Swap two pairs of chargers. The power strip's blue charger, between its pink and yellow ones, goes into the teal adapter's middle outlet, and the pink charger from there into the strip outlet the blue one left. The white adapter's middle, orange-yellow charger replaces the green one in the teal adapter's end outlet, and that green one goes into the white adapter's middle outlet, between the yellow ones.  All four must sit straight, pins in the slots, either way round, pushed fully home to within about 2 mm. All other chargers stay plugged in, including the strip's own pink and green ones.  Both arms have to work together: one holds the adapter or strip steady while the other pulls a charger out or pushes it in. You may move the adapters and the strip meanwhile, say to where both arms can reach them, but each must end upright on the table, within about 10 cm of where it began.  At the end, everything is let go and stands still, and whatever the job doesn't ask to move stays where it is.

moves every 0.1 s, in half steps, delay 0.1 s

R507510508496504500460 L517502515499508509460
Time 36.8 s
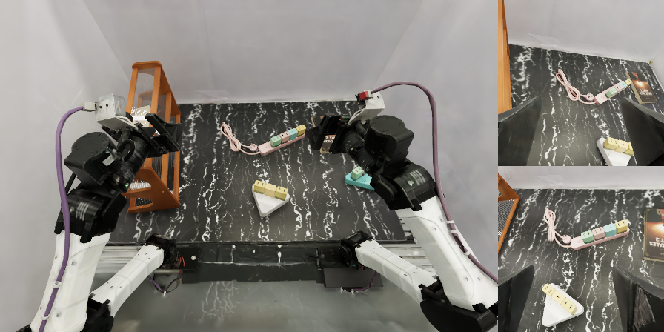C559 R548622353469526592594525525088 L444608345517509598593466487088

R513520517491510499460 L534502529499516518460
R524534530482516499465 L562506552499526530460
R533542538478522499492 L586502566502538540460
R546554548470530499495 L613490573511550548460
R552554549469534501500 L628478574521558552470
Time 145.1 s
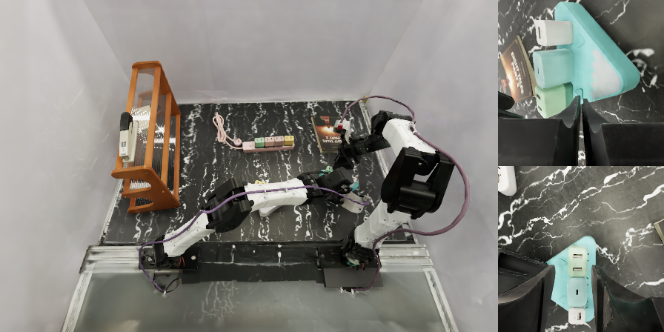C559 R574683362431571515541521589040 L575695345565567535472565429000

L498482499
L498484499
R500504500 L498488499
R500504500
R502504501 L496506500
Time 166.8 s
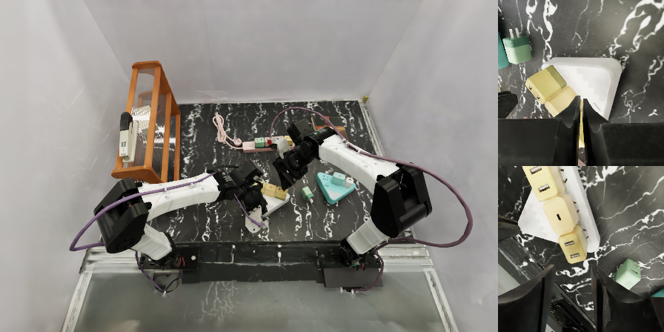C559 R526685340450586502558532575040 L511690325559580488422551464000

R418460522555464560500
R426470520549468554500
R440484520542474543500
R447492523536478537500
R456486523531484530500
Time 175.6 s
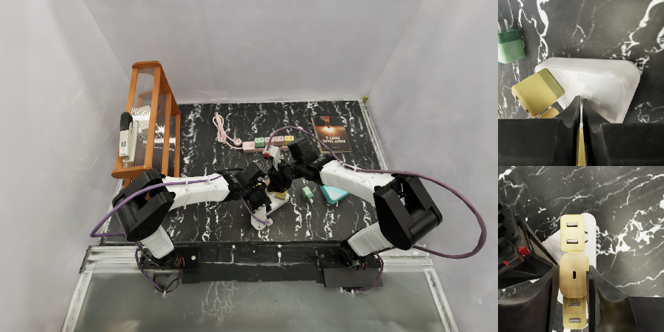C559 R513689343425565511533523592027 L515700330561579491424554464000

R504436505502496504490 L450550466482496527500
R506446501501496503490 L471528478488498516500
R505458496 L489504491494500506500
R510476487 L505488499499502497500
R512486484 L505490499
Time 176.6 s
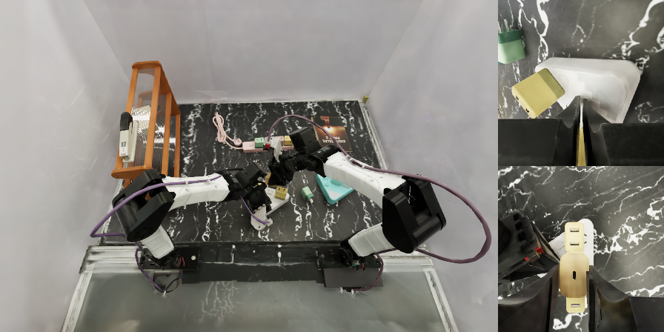C559 R513681344424564511532522592027 L515700330561579491424554464000

R500496496 L505492496
L504492498
L504492498
L504492498
L504492498
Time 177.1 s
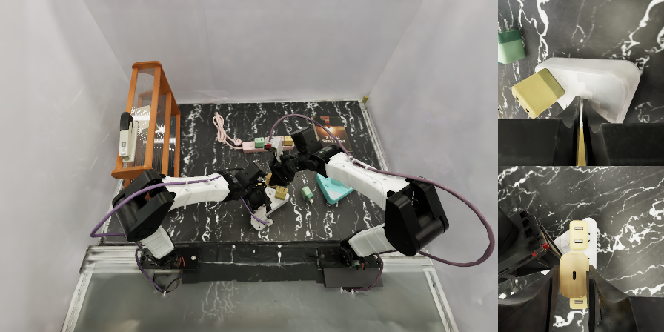C559 R514681344424564510531523592027 L515700330561579491424554464000

L504492498
L504492498
R503484506 L502476497
R507468508 L501460498500500500500
R529458522502502497490 L496436495
R552460530501502491490 L490412490
R588480540498502487490 L526388503501496494500
R611498544495500485490 L571368521506492485500
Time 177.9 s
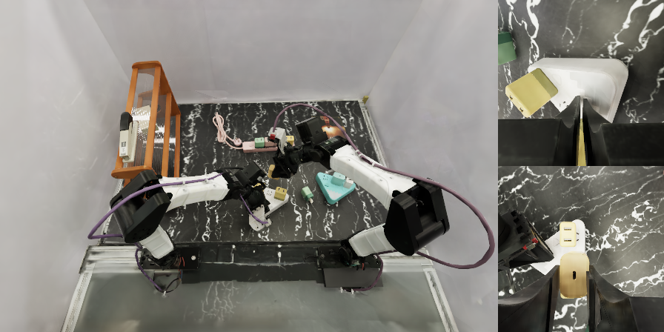C559 R519671351425564515534519592027 L510698327553583486420545461000

R627518539490498485490 L640368546513490473500
R634532529485494486490 L675390558514488469500
R632528516486492492490 L686428555511484469500
R629520505488492497490 L689442552509482468500
R620512496489492503490 L692438547510480462500
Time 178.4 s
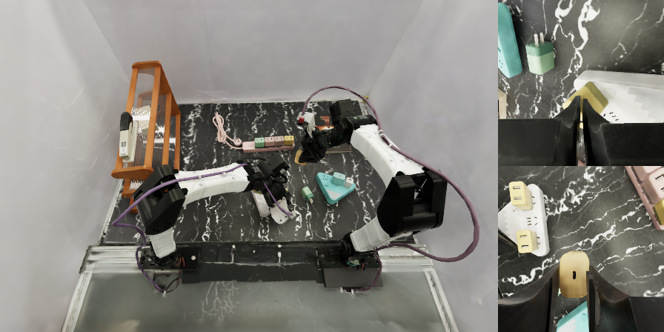C559 R547672363430569519541517590027 L533693331555583488422546457000

R613510489491492508490 L696430545513480457500
R593514483491492511490 L686424539514482452500
R579518476492492514490 L674422532514484452500
R555528474492492514490 L653418527511486453500
R539536476492494514490 L639414523511488453500
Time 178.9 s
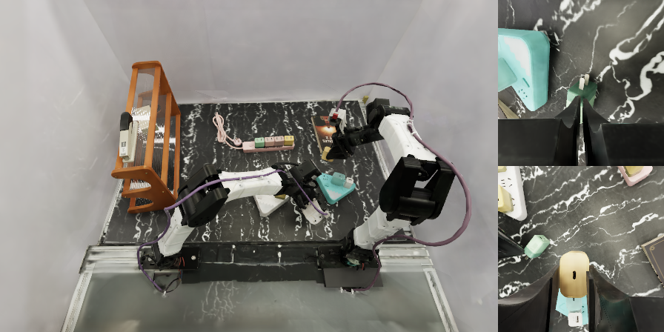C559 R569673365429567520542517589027 L557699333560579492429550451000

R518540478493494512490 L620414521512488456500
R503544479491496511490 L606412520512490459500
R492538477490496510490 L592402521512494459500
R488534477488496509490 L581392524514496460500
R489526482488498509490 L571388525514496460500
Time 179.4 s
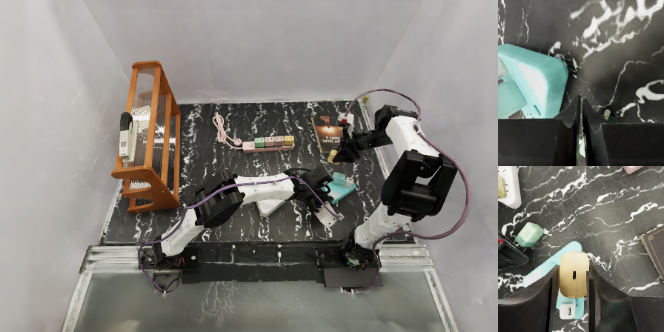C559 R573676364427566520540517590027 L565703332563578494432551447000

R489522482488498509490 L568386526515498462500
R489522482488500509490 L567388525515498462500
R489522482488500509490 L567388525515498462500
R490520481489500507490 L558400520513498466500
R492512486493500505490 L545420514512500472500
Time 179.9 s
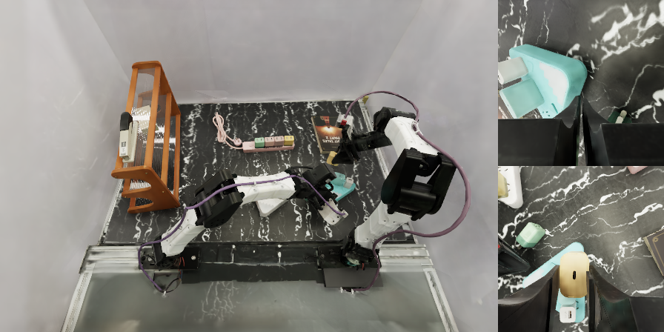C559 R572679363426565518539520590027 L569697334568573497437557448000

R496504491 L530440508508500479500
R498498496 L520454505506500485500
L511464504504500489500
L505468503502500492500
L502474501
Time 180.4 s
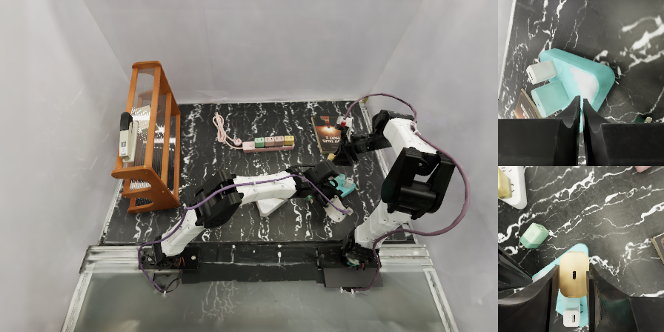C559 R571679363425564517539522590027 L574692336574567499442564450000

L500486500
hold
L496512500
L496514500
L496514500
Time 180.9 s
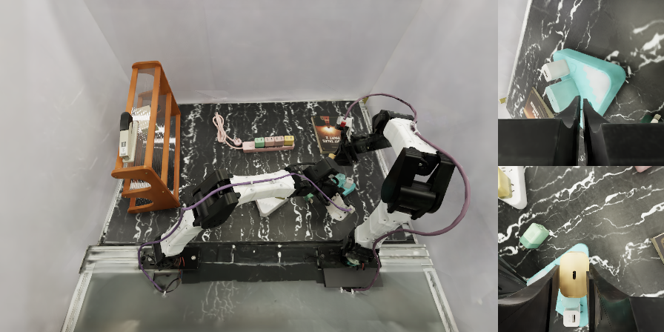C559 R571679362425564517539522590027 L574688336576565500443566450000

L496514500
L497512498
L497512498
L497512498
L497512498
R499506495 L503518495499502502500
R496514491 L508526493500504500500
R495520488500502500490 L513538498
R497520494 L520550502
R498514503506502497490 L520558505
R499512509508502498490 L521564508
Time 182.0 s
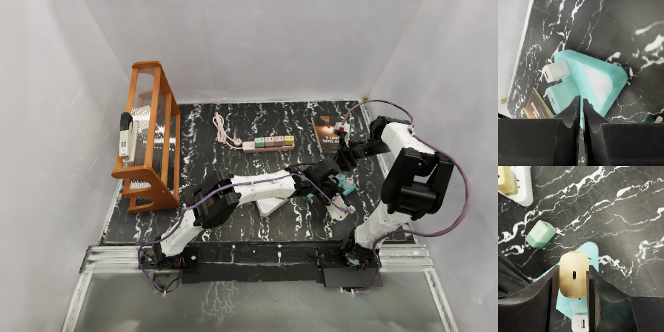C559 R570684358424564514538526589027 L575691336576565500443566450000

R500510512508502498490 L518552506
R501510510506502497490 L518536506501502498500
R501512510505502499490 L515524502501502498500
R501514510505502499490 L512524503
R500518507505502499490 L511522502
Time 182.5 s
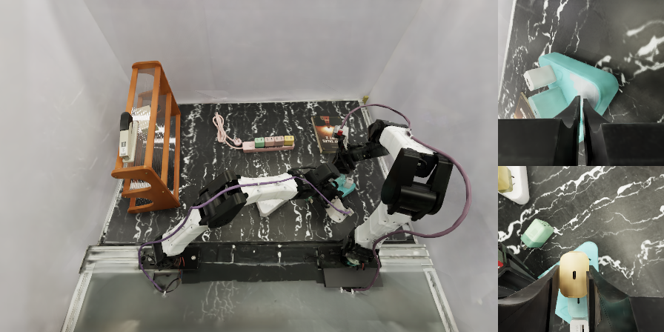C559 R570687358424564515539525589027 L576696336575566499442565450000

R499522506 L508522502
R501522505 L509522501
R503522506505502499490 L508522502
R504516509505502499490 L509522501
R504514509 L508522502
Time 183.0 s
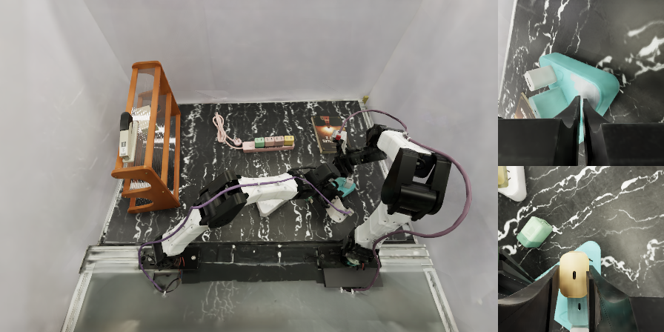C559 R570691357424564515539525589027 L576697336575566499443565450000

R503508511 L506520501
R503504511 L504512500
R503504511 L499512497
R503502511 L498510496
R503502511 L495510497
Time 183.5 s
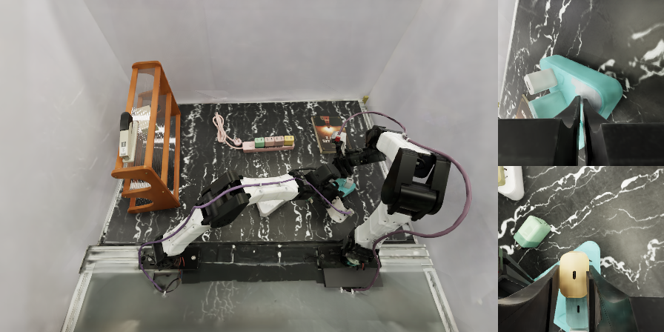C559 R570692357424564516539524589027 L578698337576565500444566451000

R502502508 L495510497
R501502505 L495510497
L495510497
L495510497
L495510497
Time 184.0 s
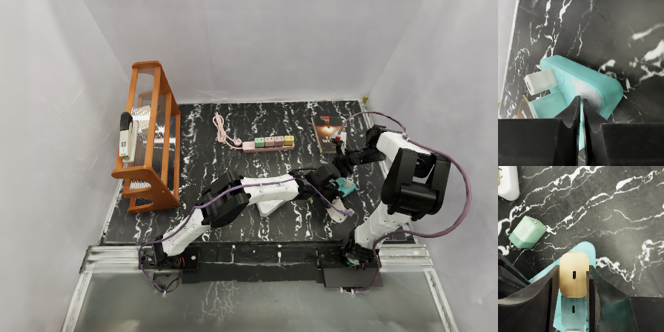C559 R570692358425564517539522589027 L578698337576565500443566451000

L495510497
L495510497
L495508497
L495510497
R501504498 L495508497
R501506498 L494510499
R501508498 L495508497
R499510497 L495508497
R500512496 L495508497
R500514496 L494508499
R499516497 L495508497
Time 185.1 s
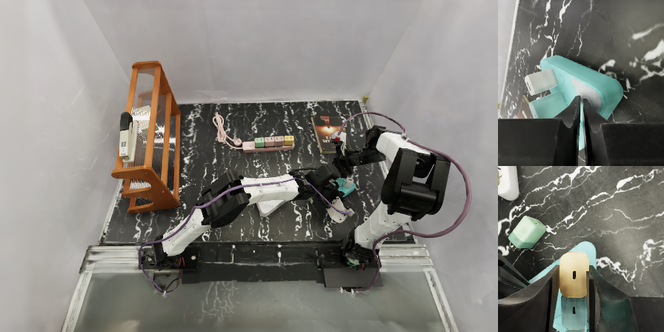C559 R570693358425564517539523589027 L578698337576565499443566451000

R501518498 L495508497
R501518498 L495508497
R502518497 L496508500
R502520497499498497490 L496508500
R502516497 L497508498
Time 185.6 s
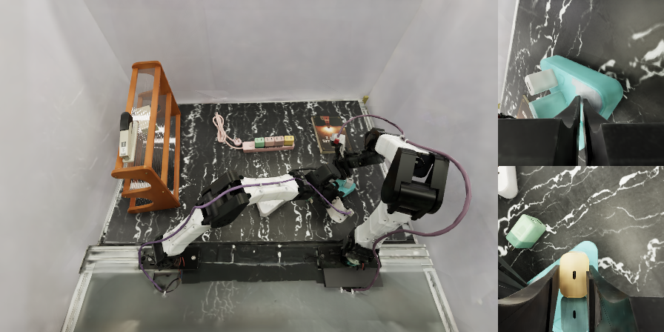C559 R570695357425564517539523589027 L578698337576565499443566451000

R504512498 L497508498
R504508498 L497506498
R504508498 L497506498
R504508498 L497506498
R502508497 L497506498
R502508497 L498504499
R504508498 L498504499
R504508498 L498504499
R503508499 L498504499
R501506498 L498504499
R504506498 L498504499
R504506498
R504506498 L498504499
R504506498
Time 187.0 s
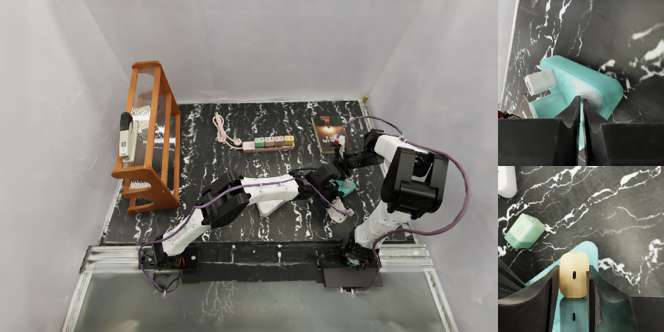C559 R570696357424563516539523589027 L578698337576565499443566451000

R504506498 L498504499
R503506499
R503506499 L498504499
R503504499
R503504499
R503504499
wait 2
R503512495498500496490 L496510495498500503500
R504522489495500493490 L492516491496498507500
R507530481490498490490 L489522491498498508500
R511538474486498487490 L488526493497498510500
R516546468481498484490 L484530491496498511500
R519554460479498481490 L483536490495498513500
R521562452474496478490 L481540489495498513500
R525568445470496476490 L479544488494498515500
R528574440468496472490 L478548487493498517500
R531582430463494469490 L475554488492498518500
R535588423459494467490 L473558487492498518500
R539594414455492462490 L471562486491498520500
R542596409453492461490 L470566485490496522500
R544600401448490458490 L468570484490496522500
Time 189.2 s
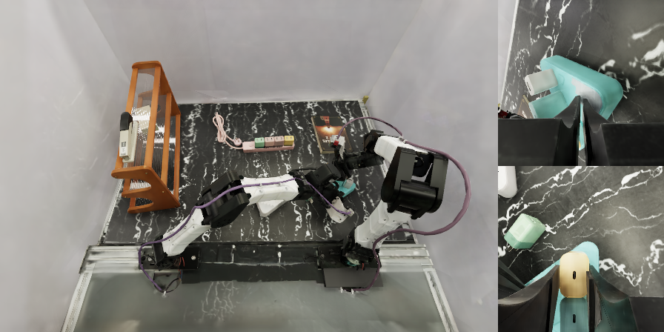C559 R569697357424563516539523589027 L578698337576565499443566451000

R544598401450490459490 L468570484490496522500
R545594403451490457490 L468570484490496522500
R538574427462494466490 L473558487492498518500
R529556450474496473490 L479546488494498515500
R523536469483498481490 L483534490495498513500
R514516487494500487490 L488522493497498510500
R509508496497500494490 L496504495498498503500
R504498505502502497490 L504486498501500498500
R504498505 L504486498
R504498505 L504488498
R504498505 L504488498
R504498505 L504488498
R504498505 L504488498
R504498505 L504488498
R504498505 L504488498
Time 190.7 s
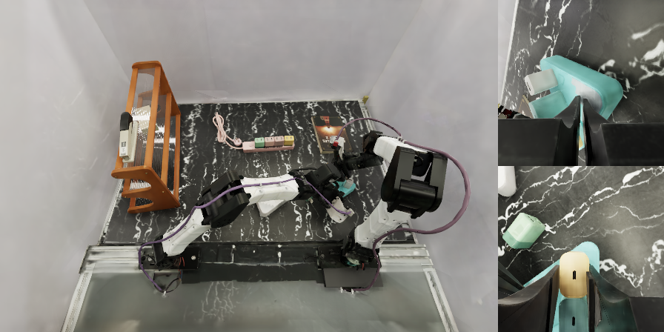C559 R569697356424563516538524589027 L578698337576565499443566451000

R504498505 L504488498
R504498505 L505488499
R504498505 L505488499
R504498505 L504490500
R504498505 L504490500
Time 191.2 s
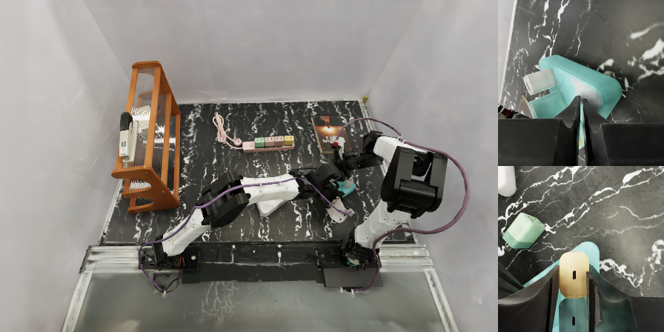C559 R569697356424563516538524589027 L577698337575566499442565451000

R504498505 L504490500
R504498505 L504490500
R504498505 L503492499
R504498505 L503492499
R504498505 L503492499
R504498505 L503492499
R504498505 L503492499
R504498505 L503494499
R504498505 L503492499
R504498505 L503492499
R504498505 L503494499
R504500505 L503494499
R504498505 L500478500
R504498505 L500462500
R508498507502504497490 L492436493
R513498510502508497490 L484410488
R521498515502516497490 L460398486494482499500
R530500520502524497490 L443388490490462497500
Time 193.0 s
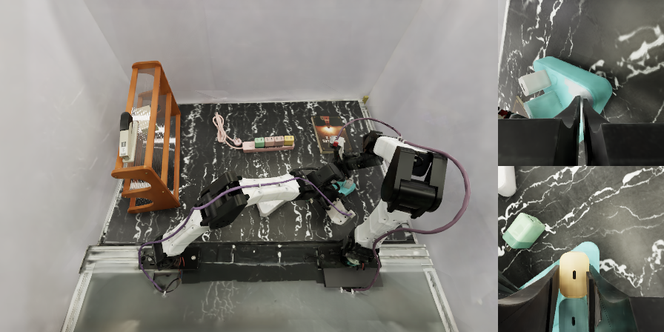C559 R569697356424563516539524589027 L574696332570571496438559448000

R542500527502534497490 L432398502486440492500
R554500534502542497490 L428414516486424487500
R564500537500548496490 L428436525486414485500
R568500537500552493490 L427452529486410480500
R573500538500554493490 L434452531488406472500
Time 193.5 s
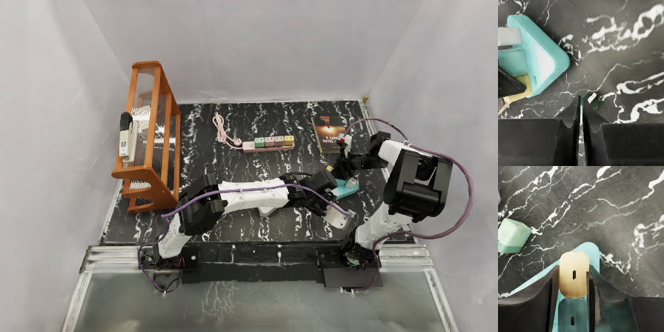C559 R575697361427561532555525580027 L556692325562578511457545422000

R577500538499556490490 L438444531492404465500
R580500537499556490490 L444434532495404458500
R581502536499554490490 L446430533496404451500
R575502530497550489490 L443434534499404446500
R572502528498546487490 L441438533501404443500
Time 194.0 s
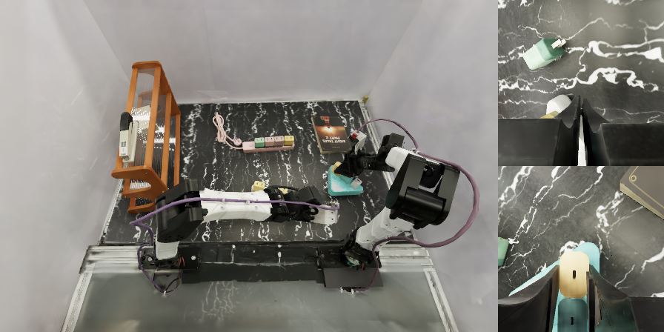C559 R584697365438561550575526561027 L537693321553578533503537407000

R561502522498538487490 L442442531501406438500
R554502515498530487490 L444442532503406435500
R545502510498524487490 L445442535505410431500
R536502505497518489490 L447444536509410429500
R530502504497514489490 L451446536511418430500
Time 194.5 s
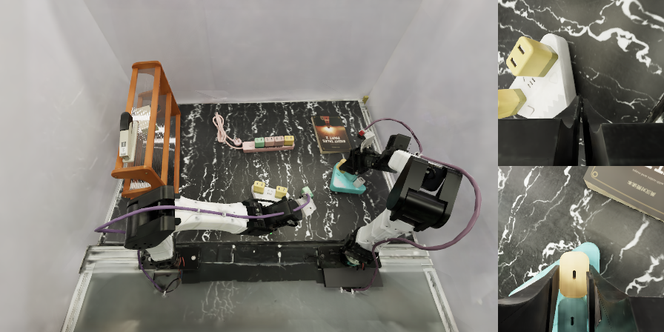C559 R589697368445561557582526551027 L520694319544571555552529420000

R527502502497512489490 L456446537511422430500
R526502499497510489490 L464446539513432434500
R526502499497510489490 L468446539515438435500
R524502498496510491490 L478446538515448442500
R518502497497508494490 L483448537515454446500
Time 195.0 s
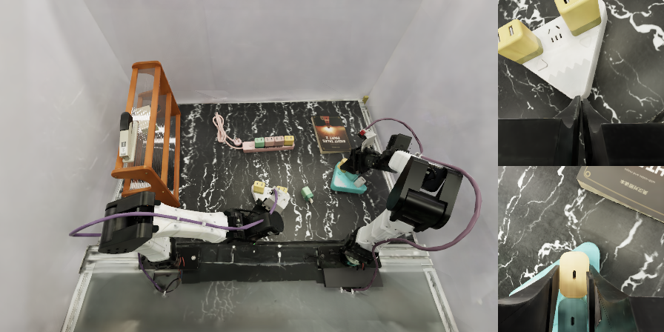C559 R591697369448562559584523549027 L508694318538561570581515443000

R512502495496506495490 L498448536516466456500
R509502496496504495490 L508450535516474465500
R507502495497504498490 L513452533514482471500
R507500495497504498490 L514454531514486476500
R507500495497504498490 L514454531516488477500
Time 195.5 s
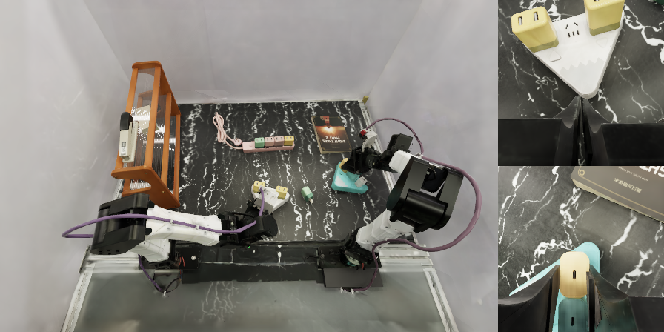C559 R591697369449563559584523549027 L506693319536557574587507452000

R507500495497504498490 L514454531515488479500
R507502495497504498490 L513458529514490480500
R507502495 L512466523510492483500
R503502495 L510478515507496488500
R500502496 L506490510504498493500
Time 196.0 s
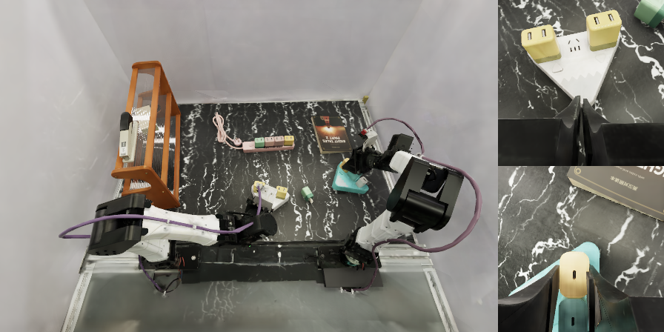C559 R593697369451563560585522547027 L508688321538549578590502456000

R498502496 L503498506
R498500496
R498500496
R498502496 L498504499
R498500496 L498506499
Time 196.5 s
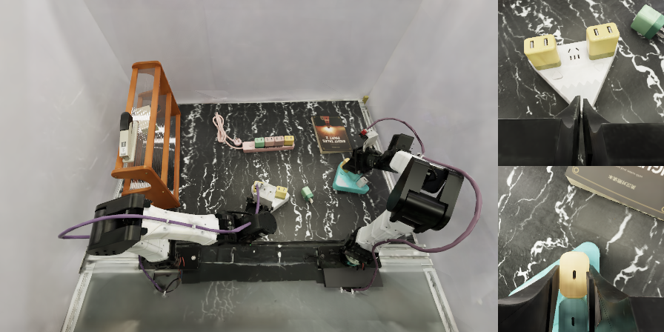C559 R593697369451564560586522547027 L509687323538547580590501457000

R498500496 L499504497
R498500496 L499504497
R498500496 L499504497
L499504497
L499504497
R498500499500500500518 L499506497
R498500499500500500518 L499506497
R498500499500500500517 L501506498
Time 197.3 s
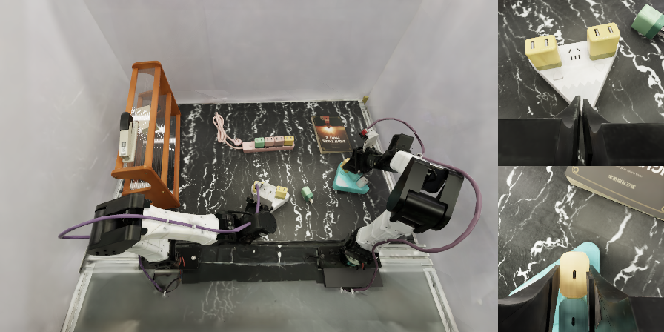C559 R595700366455569557588522543042 L509687323538547579590501457000

R486484515510494506500 L501506498
R486464520512492507500 L501506498
R491450523512492507500 L500506500
R495420525510492506500 L500506500
R499392530510492506500 L500506500498500499500
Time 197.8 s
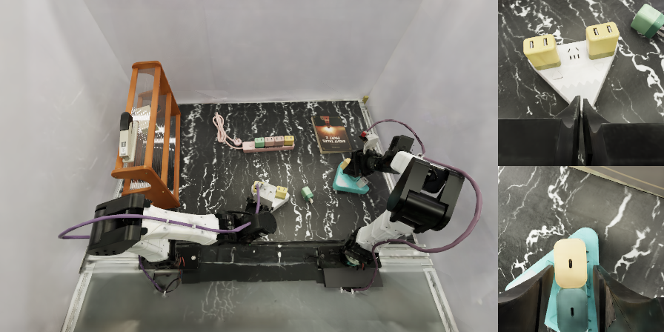C559 R595699365455570555588524542044 L509687322538548579590501456000

R463374516492490507500 L500506500
R424370495468488507500 L500506500
R388398470445488503500 L500504500
R362432450429488503500
R367474430421492493500
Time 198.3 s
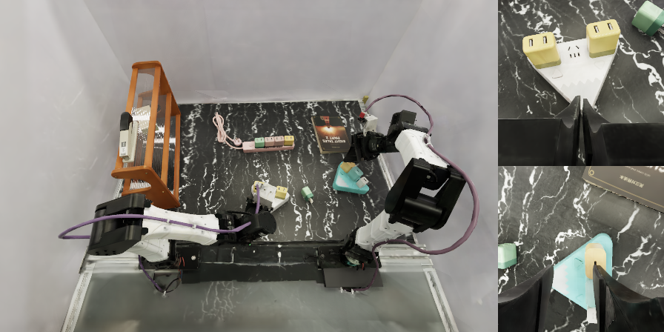C559 R584680367454580538585529543044 L508688322538549579590501456000

R383502423414496485500 L503500502
R398514425418498473500 L504500500
R407512430424496463500
R417510436436496456500
R425512442444494449500
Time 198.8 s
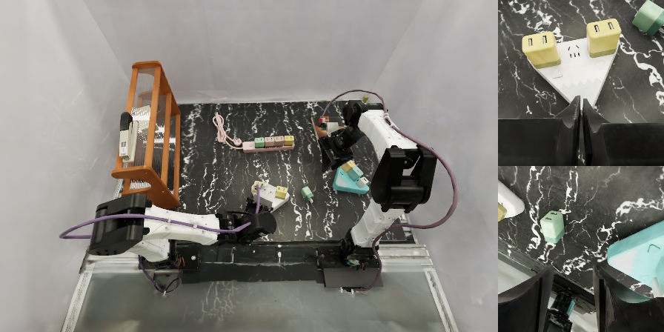C559 R564684354471595489588531535044 L509689323538548579590501456000

R435522453456494449500 L500500500499498497500
R442530460463492448500
R450542471474494453500 L500500500
R453548482481494457500
R460544489490496466500
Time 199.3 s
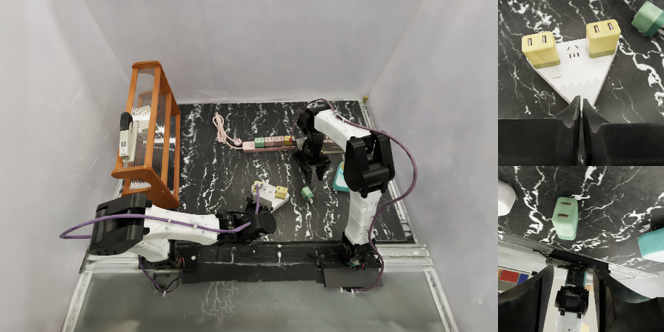C559 R554693345506593464591510539044 L509689322538548579590500457000

R465538496494496474500 L500500500
R474518501499500486500
R478504506
R482496508
R481492505502504504500
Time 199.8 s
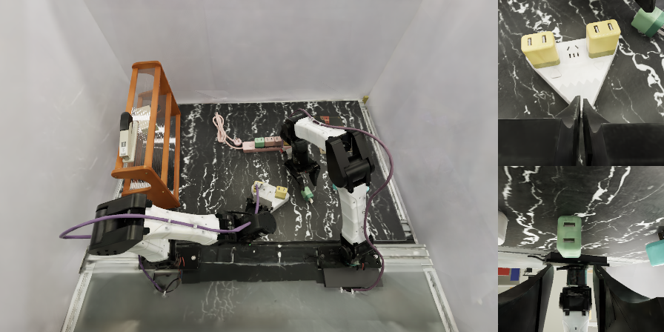C559 R552698344519590461591499542044 L509689322538548579590499457000

R482494503501504505500
R483494502500502507500
R486498496
R489498496
R490498497
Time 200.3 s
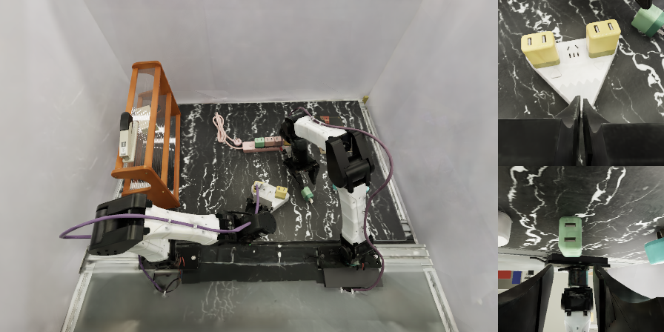C559 R551697345518591462591499541044 L509689322538548579590499457000

R495500497
hold
hold
hold
hold
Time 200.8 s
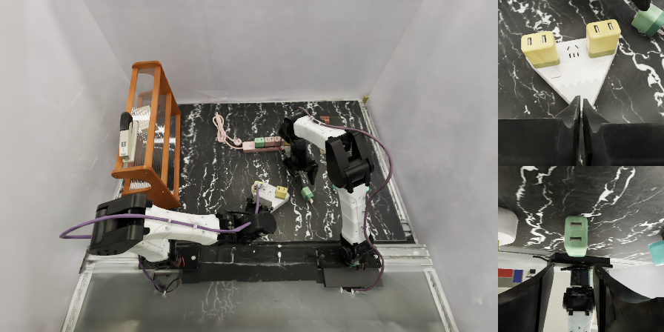C559 R550697345517591462591500541044 L509689322538548579590499457000

R502508492
R505516484
R505530484
R501540491
R496542502506500501500
R496544507506500501500
R497542505
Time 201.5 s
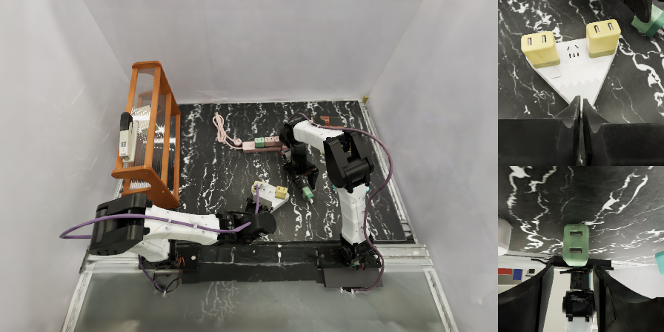C559 R550702342517590461591500541044 L509689322538548579590499457000

R498542503
R499536502
R499530502
R499522502
R500518500
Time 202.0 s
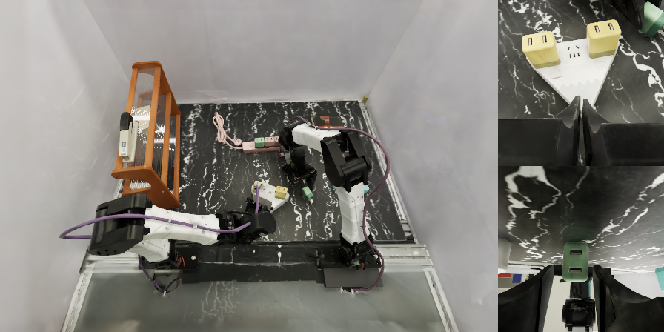C559 R550706343517591461591500541044 L509689323538548579590499457000

R501514498
R502514497
R502512497
R500512496
R501510498
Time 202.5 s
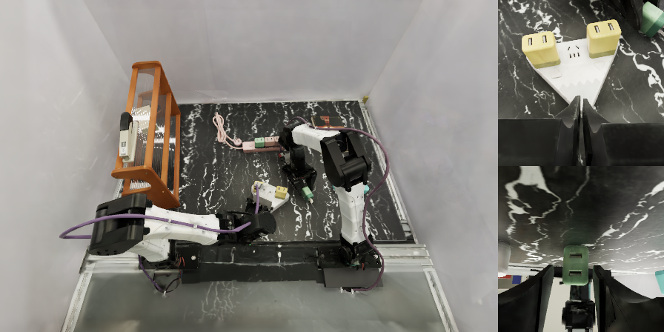C559 R550707343517591461591500541044 L509689323538548579590499457000

R500508500
R500504500
hold
hold
hold
